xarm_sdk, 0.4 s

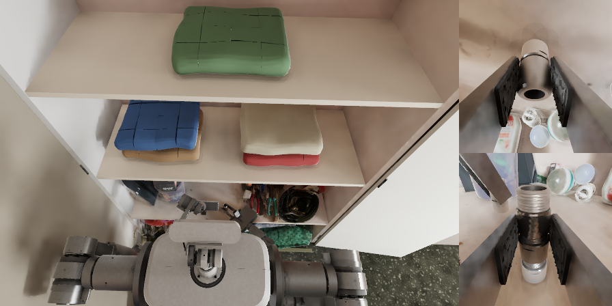R 457 -26 55, 65 75 -16, 76 -65 1, 26. L 476 88 64, 47 -2 -88, 2 100 -1, 25. Camera -130 -50 1470, 57 1 -82, 3 -100 1
right.set_servo_cartesian([456.7, -26.2, 54.8, 178.1, -80.5, 51.0])
right.set_gripper_position(233)
left.set_servo_cartesian([476.2, 87.9, 63.6, -179.1, 28.1, 179.5])
left.set_gripper_position(230)

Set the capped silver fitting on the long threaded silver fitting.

right.set_servo_cartesian([456.7, -26.2, 54.8, 178.2, -80.6, 50.9])
right.set_gripper_position(99)
left.set_servo_cartesian([459.1, 13.0, 126.8, -179.1, 28.6, 173.4])
left.set_gripper_position(135)
